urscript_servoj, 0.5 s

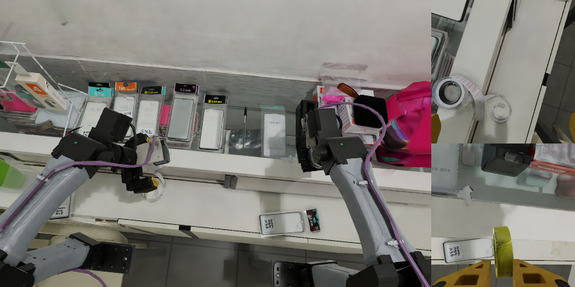R joints 11 88 72 -60 14 -1, 319 -288 143, 27 -19 -94, 15 -96 24, 11. L joints -18 78 62 -56 24 50, 250 159 149, 14 -47 -87, -95 -31 2, 92. Camera 54 -26 879, 36 2 -93, 10 -99 1
servoj([0.1935, 1.5359, 1.2560, -1.0532, 0.2474, -0.0171]) # right
rq_move(224) # right
servoj([-0.3161, 1.3605, 1.0797, -0.9851, 0.4157, 0.8772]) # left
rq_move(2) # left

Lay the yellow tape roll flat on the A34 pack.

servoj([0.3577, 1.3239, 1.1061, -1.2098, 0.4407, 0.1253]) # right
rq_move(244) # right
rq_move(0) # left
